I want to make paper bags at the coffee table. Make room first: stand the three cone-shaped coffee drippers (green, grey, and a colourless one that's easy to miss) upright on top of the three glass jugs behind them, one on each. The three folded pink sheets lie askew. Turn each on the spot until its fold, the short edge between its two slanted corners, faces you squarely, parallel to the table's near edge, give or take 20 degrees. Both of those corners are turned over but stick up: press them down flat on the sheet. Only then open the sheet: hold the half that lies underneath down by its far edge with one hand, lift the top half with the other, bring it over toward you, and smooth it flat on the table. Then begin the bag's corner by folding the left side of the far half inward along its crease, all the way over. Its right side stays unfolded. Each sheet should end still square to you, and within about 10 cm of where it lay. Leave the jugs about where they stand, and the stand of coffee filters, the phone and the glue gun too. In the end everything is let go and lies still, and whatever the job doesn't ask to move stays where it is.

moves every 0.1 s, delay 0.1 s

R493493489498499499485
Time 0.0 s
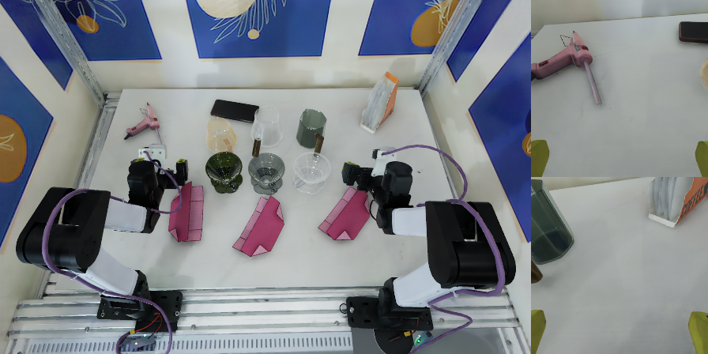C559 R572696378490543590599515504093 L425694384496538592600507501093

R486486478497497498485
R481477468496496497492
R486480476497497497500
R488487474494498497485
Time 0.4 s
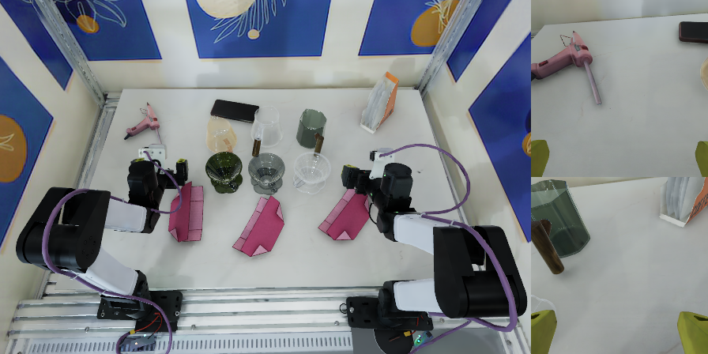C559 R567690373486543589599514508079 L425694384496538592600507501093

R487496469490498496485
R482490464490497495492
R489489474494499496500
R486492477493500496486
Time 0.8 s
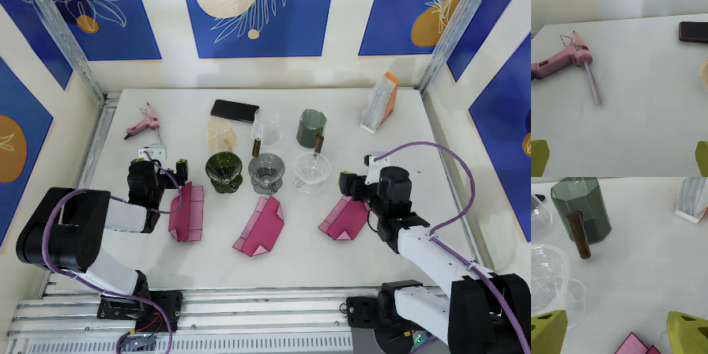C559 R561685364483548586598512513064 L425694384496538592600507501093

R481493478492499495486
R473485475493498495493
R469482481496499496500
R469487486495501496500
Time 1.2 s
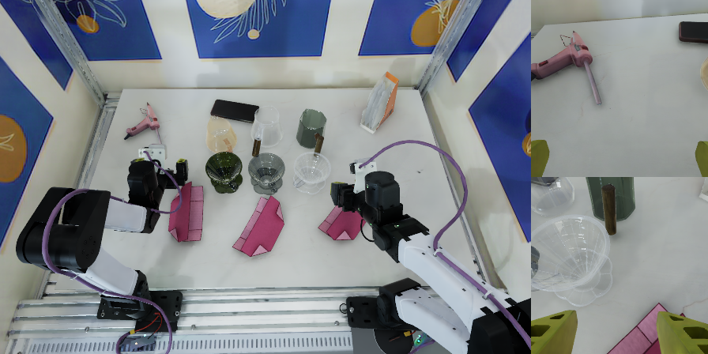C559 R551684356479556580598507520051 L425694384496538592600507501093

R469495489494502496500
R483497494496505497500
R483498498497505497500
R478497500497504498500
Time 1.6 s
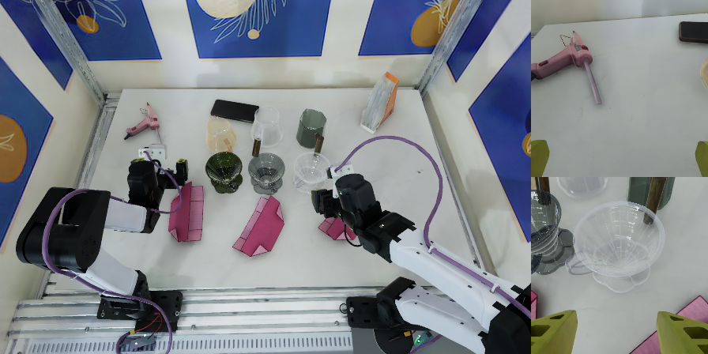C559 R539684351478562575597504525051 L425694384496538592600508501093

R466497501497502498500
R475494502
R476494502499503499500
R473495501499503498500
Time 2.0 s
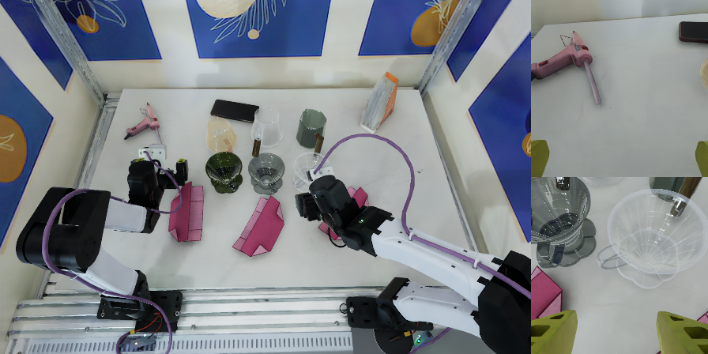C559 R529687349478567571596502528051 L425694384496538592600507501093

R466496501498502498500
R474496501
R482496502499503499500
R485496502500503499500
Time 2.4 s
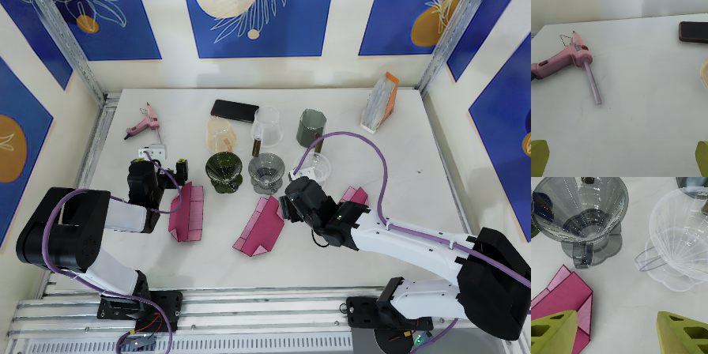C559 R519688348477570568595501530051 L425694384496538592600507501093

R483496502500503498500
R484496502500502499500
R488495503500503499500
R492494503500503499500
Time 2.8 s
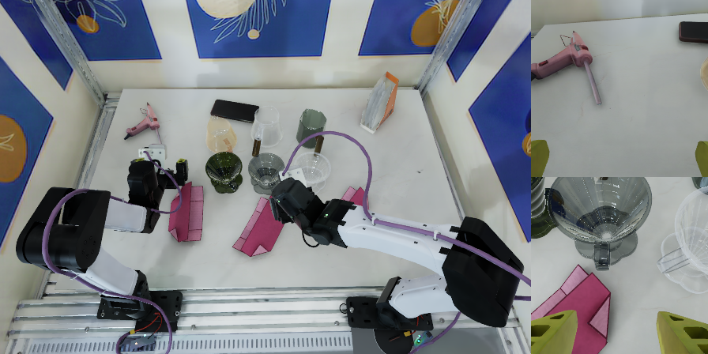C559 R513689348478571567595500531051 L425694384496538592600507501093

R492494503
R492495502
R493496502500502499500
R493496502
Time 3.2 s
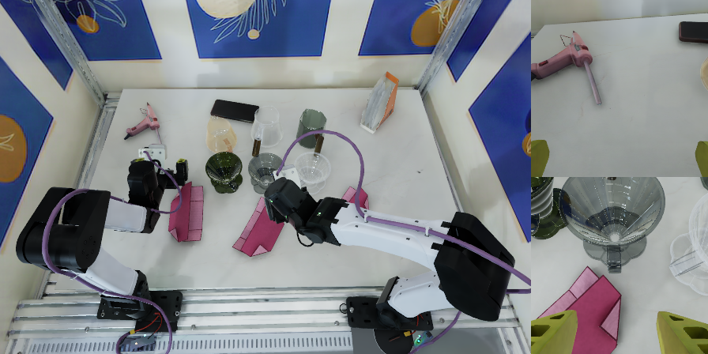C559 R510689347478572566595500532051 L425694384496538592600508501093

R496495503
R497494503
R499494503501502499500
R500494503501502499500
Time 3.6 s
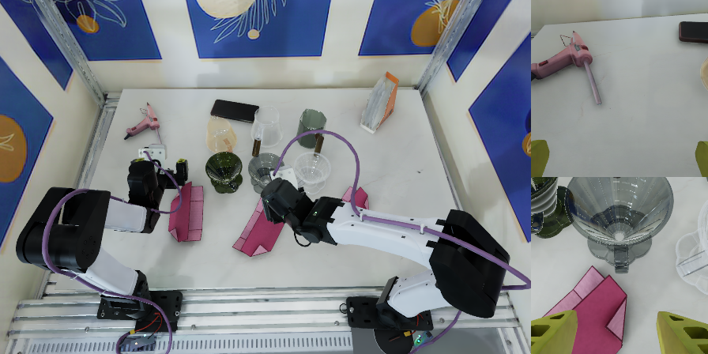C559 R509689347478573565595500532051 L425694384496538592600508501093

R500494503501502499500
R500495503501502499500
R500495503
R501498502
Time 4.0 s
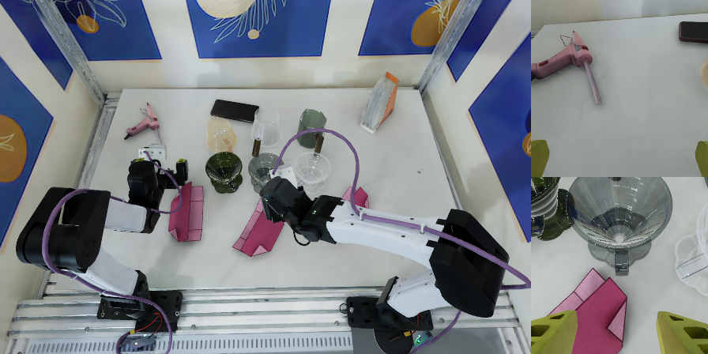C559 R508688348478572565595500531051 L425694384496538592600508501093

hold
hold
hold
hold
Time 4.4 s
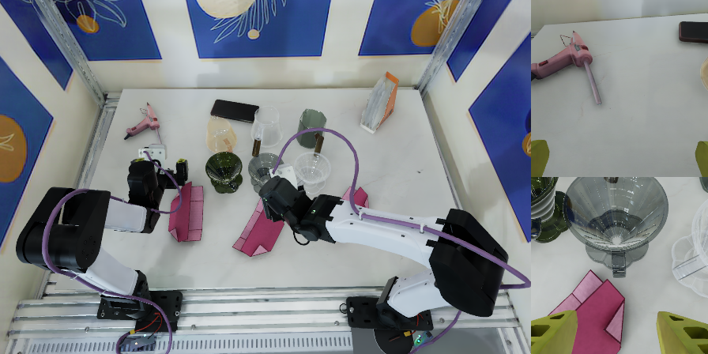C559 R509688348480572566595499530051 L425694384496538592600508501093

hold
R497507509500498500500
R495515518500496500500
R494513517501496501500
R491511519501495503500
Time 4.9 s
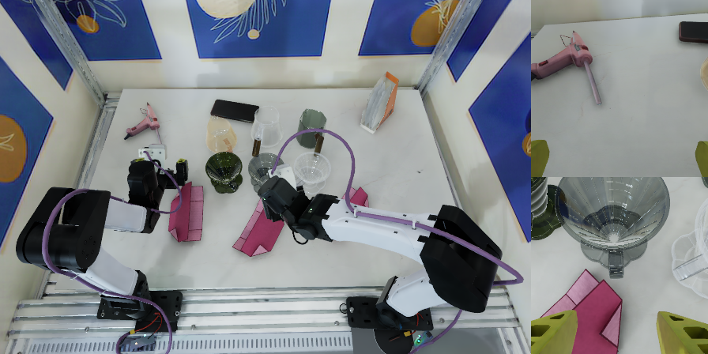C559 R509692350482574565595497530051 L425694384496538592600508501093

R488507517502493504500
R488510517501493504500
R489508514501493504500
R488505511501494504500
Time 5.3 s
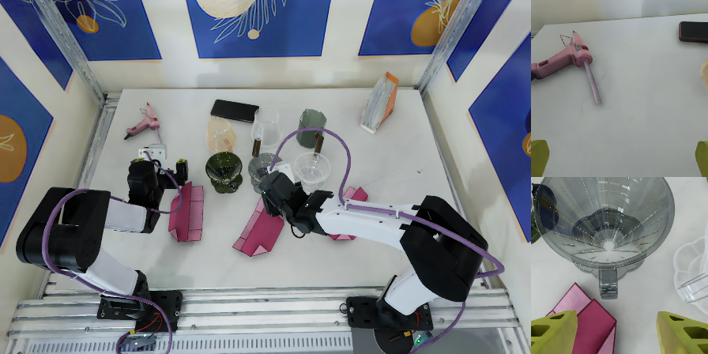C559 R509696355482574565595496531051 L425694384496538592600508501093

R488503510501494505500
R489504509501495504500
R490504510501496504500
R490503510501496504500
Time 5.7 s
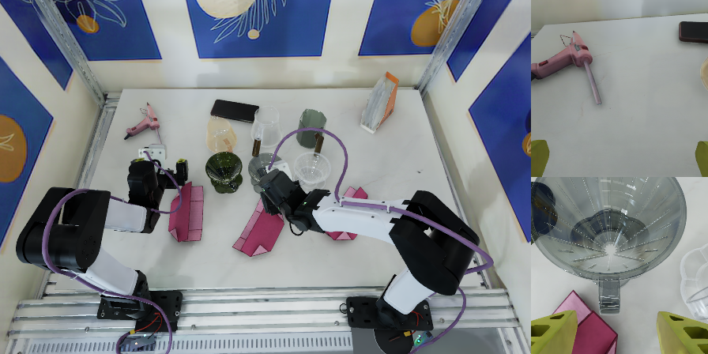C559 R508698357481574565594496533051 L425694384496538592600508501093

R490502510501496505500
R490499510501496505500
R490497508501496505500
R490496506501496505500
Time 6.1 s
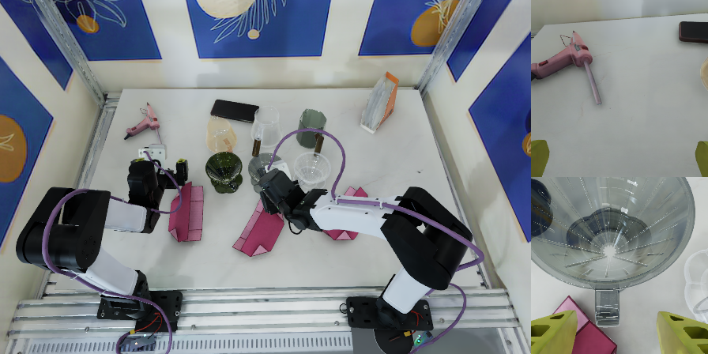C559 R507701359481574565594496533051 L425694384496538592600508501093

R491496505501496504500
R492496504501496504500
R493497503501497503500
R495498502501498502500
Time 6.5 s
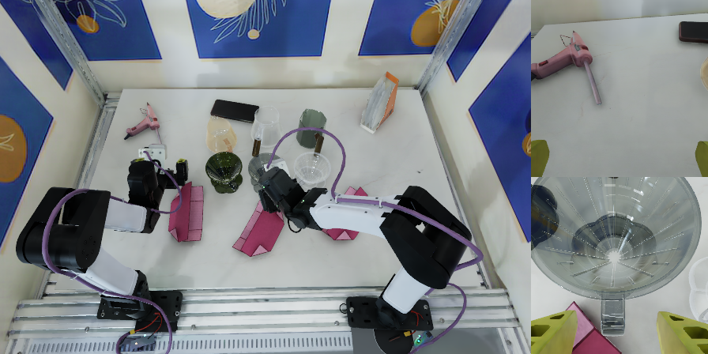C559 R506700359478573565594498535051 L425694384496538592600508501093

R497499501
hold
hold
hold
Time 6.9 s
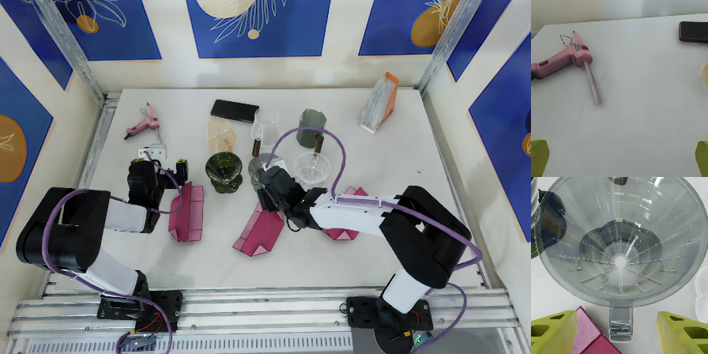C559 R505699360475572565593499536051 L425694384496538592600508501093

hold
R501501500500500500460
R501501500500500500460
R501500500500500500468
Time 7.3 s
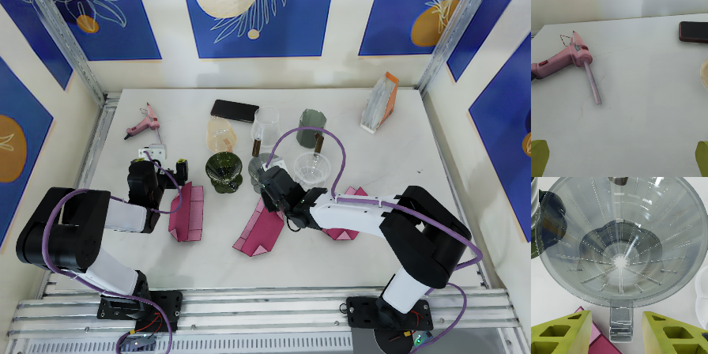C559 R505699360475572565593499536022 L425694384496538592600508501093

R501501499499500500486
R501501499500500500487
R501501499500500500487
hold
R501477500
R501453500
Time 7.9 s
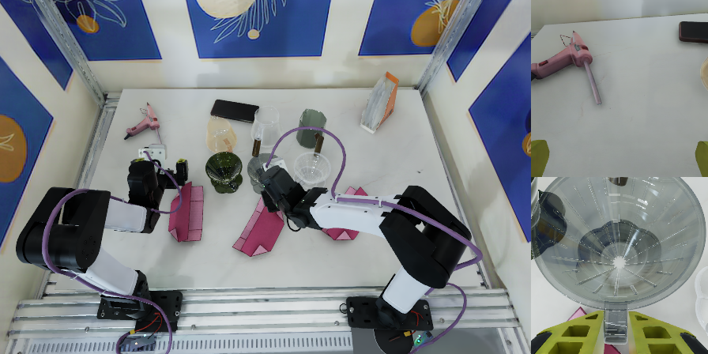C559 R505699360475572565593499536013 L425694384496538592600508501093

R502430501
R503413501501501501490
R506435498
R510468493
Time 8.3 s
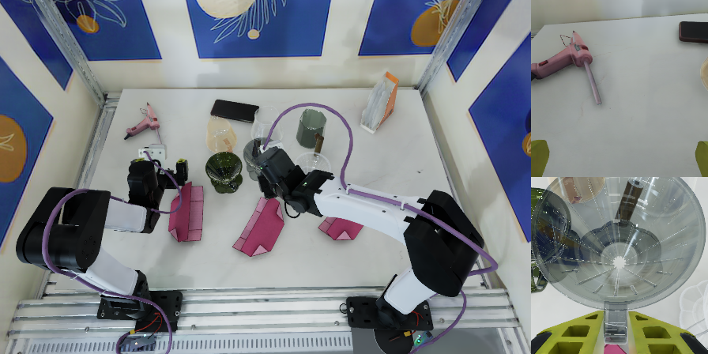C559 R502680363473570566593501536013 L425695384496538592600508501093

R513498489496501495490
R512505489496501495490
R508500493498501497490
R506496496
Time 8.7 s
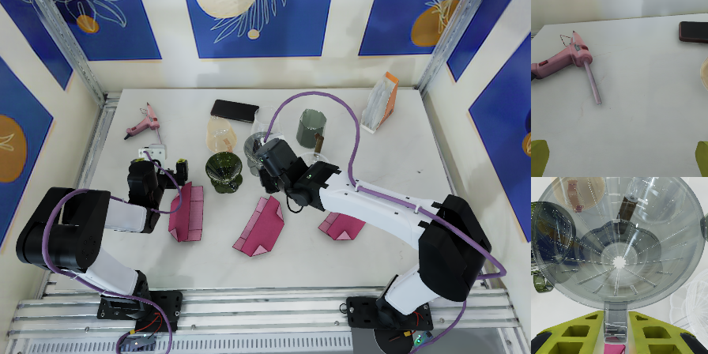C559 R504677362475572565593500536013 L425695384496538592600508501093

R503494498
R501492499
R500492501
R500494501
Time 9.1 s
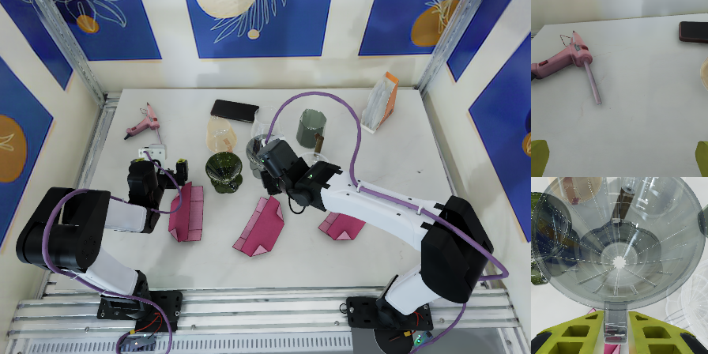C559 R505677361476573564593499536013 L425695384496538592600508501093

R500498501
hold
hold
hold
hold
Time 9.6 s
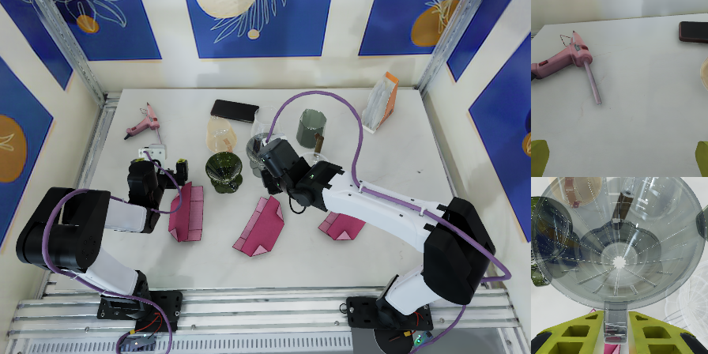C559 R505676361476573564593499536013 L425695384496538592600508501093

hold
hold
hold
hold
R499482512 L508489484497496499485
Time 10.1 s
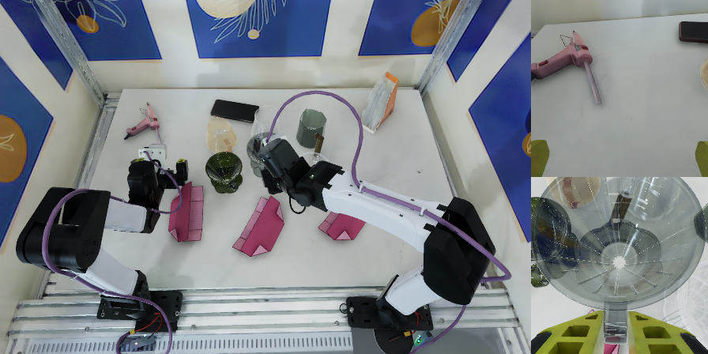C559 R505676361477573565593498535013 L425695384496538592600508501093

R499464522500501501490 L517479469494491497485
R498461533 L521472460493488496477
R498475538499501499490 L516478458490485496485
R500503531494499495490 L504496461486483497492
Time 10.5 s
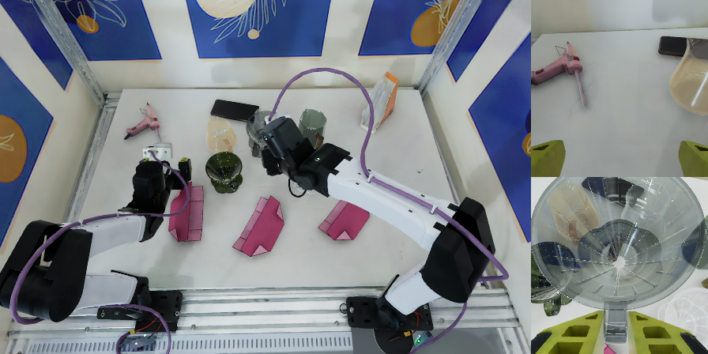C559 R505661369475566571595502531013 L434684376497537593600504502068

R499523530491497493490 L506501466485481498487
R497524534491496494490 L511497468487480498487
R495518538493495496490 L515493471489481498493
R494515541495495498490 L516494475490480498500
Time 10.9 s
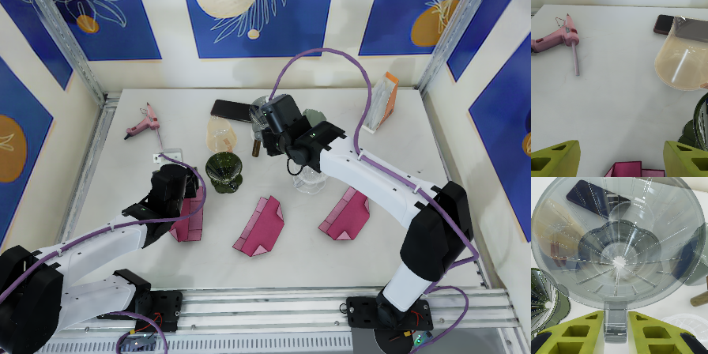C559 R506662381480569570596500527013 L443683367491549587599501510052

R494515541495495498490 L516500478491479499500
R493516539495495498490 L518506480491479500500
R493519535494495498490 L520508481492480501500
R493522528494495498490 L520506483493480501500
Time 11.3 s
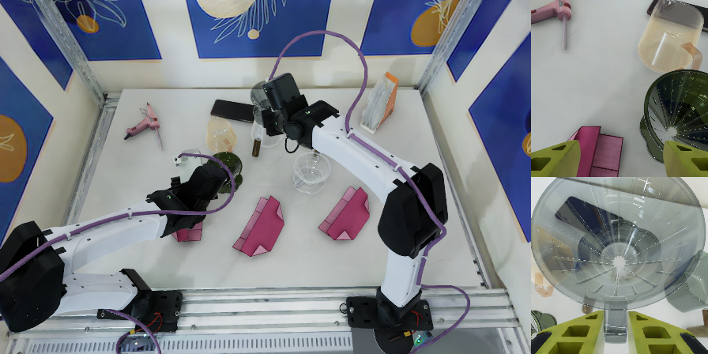C559 R506661395481568570597500526013 L455683362483558579598499521052

R493523523494495498490 L519504485494481501500
R493527516494495498490 L520504485495482501500
R493529511494495498490 L520504485495483501500
R494530507494495499490 L519503485495485502500
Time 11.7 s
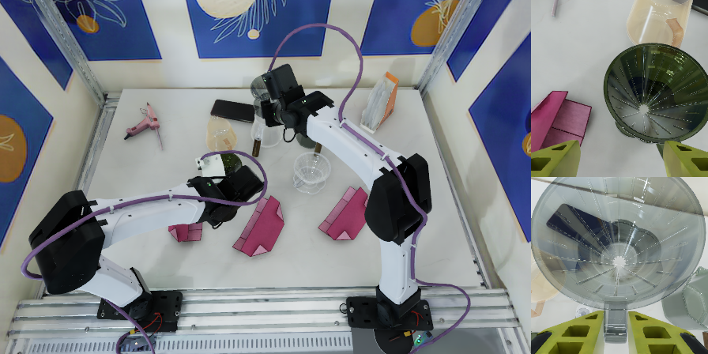C559 R506664402483569570597499525013 L468686359477566572594496534052

R493526506495495499490 L507501488497488504500
R494523505496495500490 L503501488497489505500
R494522504496495500490 L502501488496491505500
R494523504497495500490 L506501490496492505500
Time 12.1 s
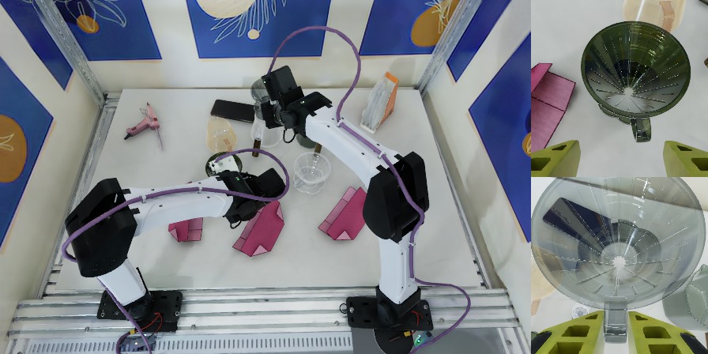C559 R506666403483570569597499526013 L476687357472569567590495544052

R494524503496495500490 L504501489496494505500
R494524503496495499490 L501502490496495506500
R494522503496496500490 L499502490496496506500
R494522503497496500490 L499502491496496506500
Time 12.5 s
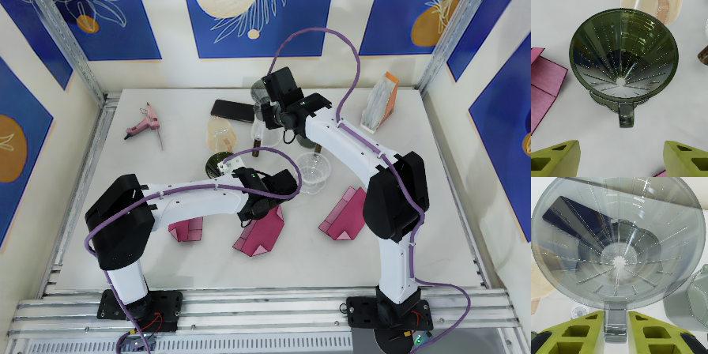C559 R506667403482570569596498526013 L480688356469570564587494548052

R494522503497496500490 L499501491496497506500
R494523503496496500490 L500501491496497506500
R494520503496496500490 L498501491496497507500
R494519503497496500490 L496501492496498507500
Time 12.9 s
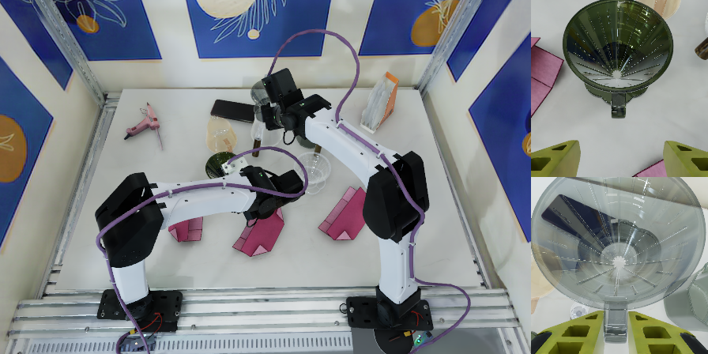C559 R506668403482571569596498526013 L483688355469572562586493551052

R494519503497496500490 L492500492497499507500
R493520503496495500490 L491499493497499508500
R495519502496496500490 L491499493498499508500
R496516501497497499490 L491499493498499508500
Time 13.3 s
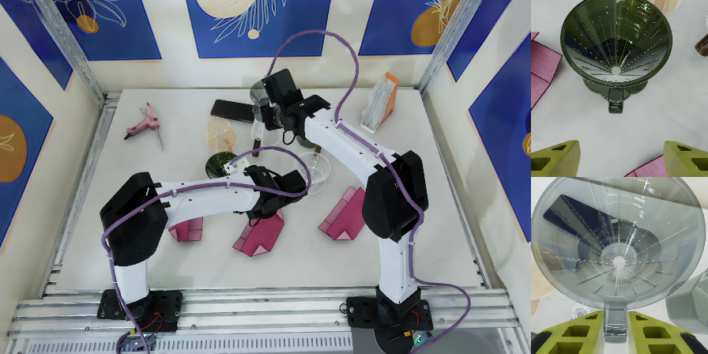C559 R505670403481571568596499528013 L484688355468572561585494552052

R498508500 L491499494498500507500
L492499496498500506500
R499498500 L493498499499500504500
L496498500
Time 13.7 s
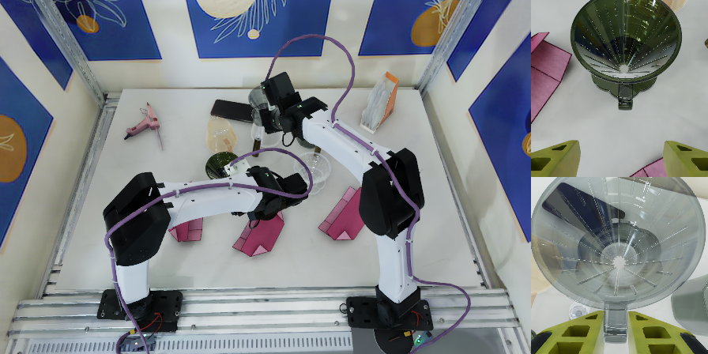C559 R504673403480573566595499530013 L483689353465572559585499552052

L497499501
L499499501
hold
L500499502
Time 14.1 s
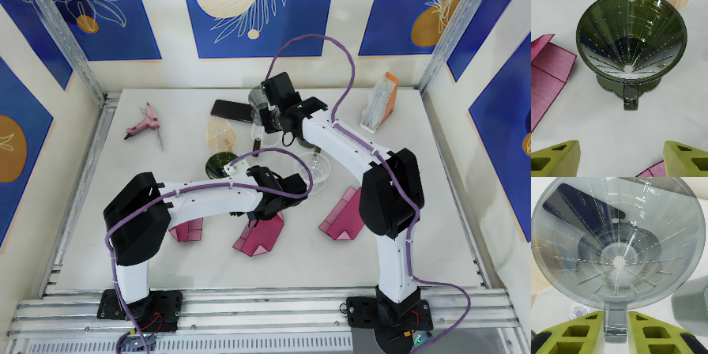C559 R504673403480573566595499530013 L482688353464572559585501552052

hold
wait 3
R500499499500500501525 L497508510
R500499499500500501525 L494514516
R500499499500500501519 L494520519501502500500
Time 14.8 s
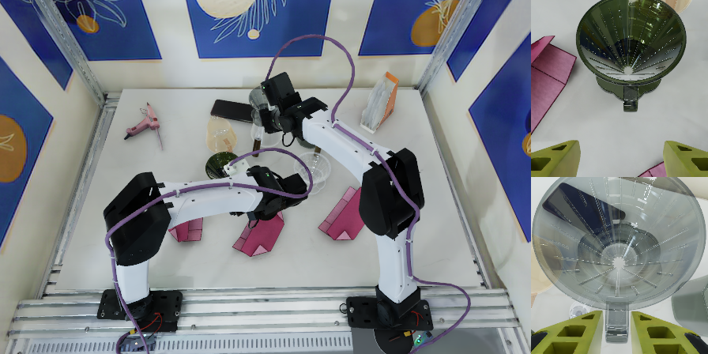C559 R504673403480572566595499530026 L482688354464572559585500552052

R501498499 L492521518
R501498499 L494520515
R501499499 L497517513
R501499499 L497515512
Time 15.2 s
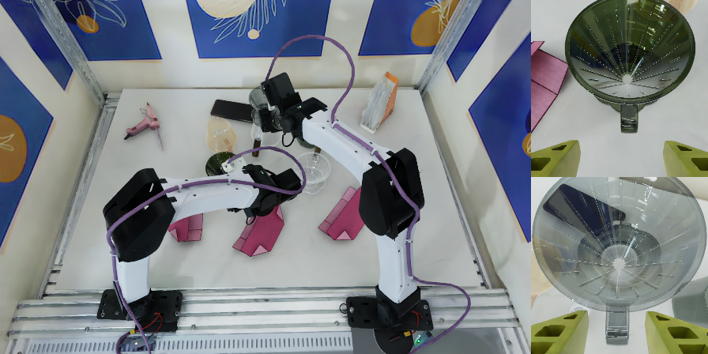C559 R504673404480572566595499530036 L479693358463571560586501552052

R501499499 L496514511
R501498499 L496514510
R501499499 L495514509
R501499499 L495514509
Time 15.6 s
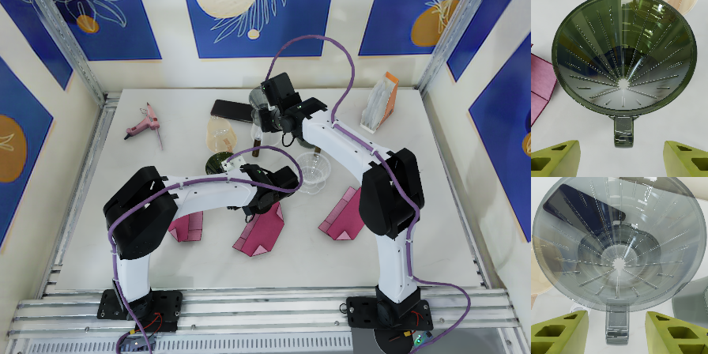C559 R504673404480572566595499530036 L479695361464571560586500551052

L495513508
L496510506
L497508504
L497507502
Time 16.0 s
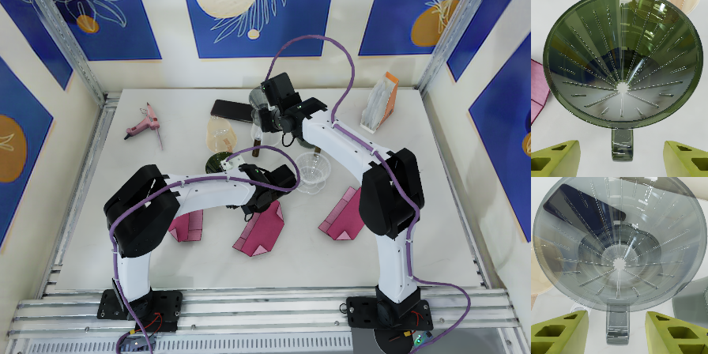C559 R504673404480572566595499530036 L478697362464571560586500551052

L497507502
L496508502
L497506502
L499503502
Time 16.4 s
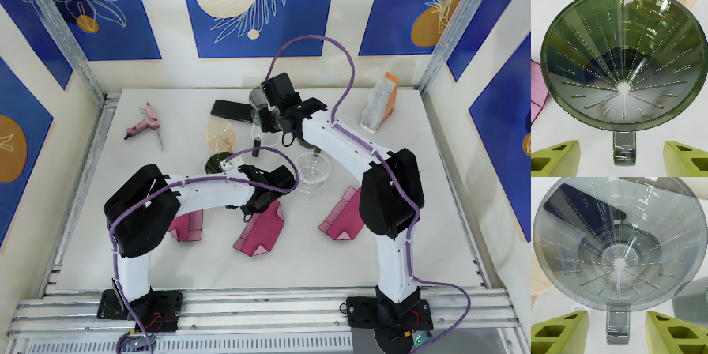C559 R504673404480572566595499530036 L477698362464571560586501551052

hold
hold
hold
hold
